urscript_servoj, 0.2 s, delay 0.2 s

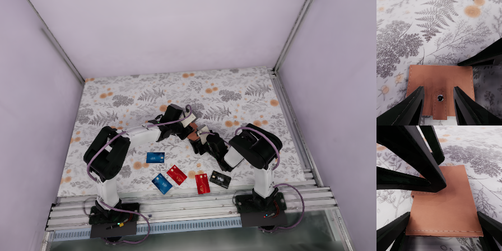R joints 38 111 24 59 4 3, 326 -67 12, 74 48 -46, 54 -84 0, 76. L joints -40 112 67 -3 11 13, 360 -34 52, 37 -57 -73, -83 -55 1, 39. Camera -119 -12 912, 50 -1 -87, -7 -100 -2
servoj([0.6717, 1.9445, 0.4276, 1.0342, 0.0759, 0.0446]) # right
rq_move(46) # right
servoj([-0.6914, 1.9610, 1.1713, -0.0586, 0.2004, 0.2239]) # left
rq_move(149) # left

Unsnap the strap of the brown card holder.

servoj([0.6717, 1.9535, 0.4210, 1.0497, 0.0759, 0.0446]) # right
rq_move(70) # right
servoj([-0.6942, 2.0074, 1.1636, -0.0708, 0.1897, 0.2383]) # left
rq_move(151) # left
